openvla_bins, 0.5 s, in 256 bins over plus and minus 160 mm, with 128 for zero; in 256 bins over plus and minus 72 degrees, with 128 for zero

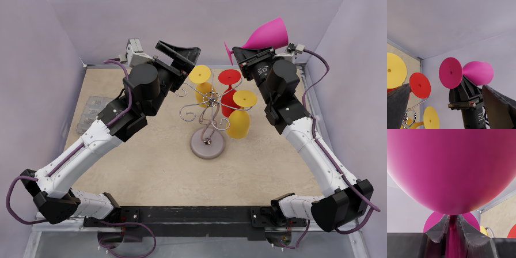R 134 -235 737, -26 -87 42, 33 33 88, 9. L -17 -186 672, 33 -81 49, 41 -35 -84, 89. Camera 968, 0 -49 -87

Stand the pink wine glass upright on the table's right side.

195 139 213 141 161 109 0 130 121 155 146 103 188 254
